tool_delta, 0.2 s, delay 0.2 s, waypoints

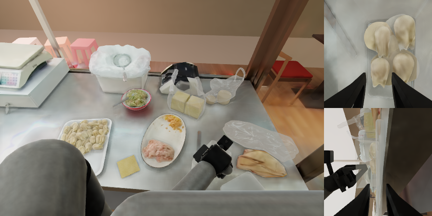R 346 675 160, -41 0 91, 0 100 -1, 21. L 185 624 311, 18 90 40, 68 18 -71, 33. Base. Camera 681, 0 71 71, 100 0 0

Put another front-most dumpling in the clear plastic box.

R500500501500501500501 L524491454501500500501 B500500500
